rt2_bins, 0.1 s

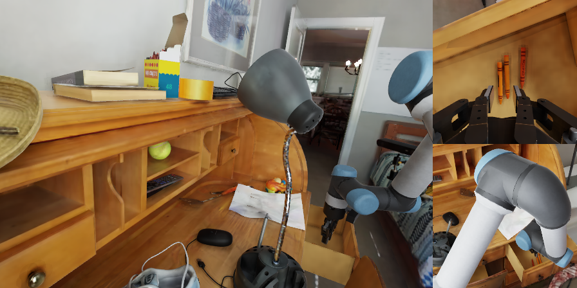R 343 -461 89, 0 -7 -100, 34 94 -6, 28. Camera 459 477 645, 38 -89 -26, -91 -41 10

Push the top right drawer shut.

0 128 129 139 128 128 128 171
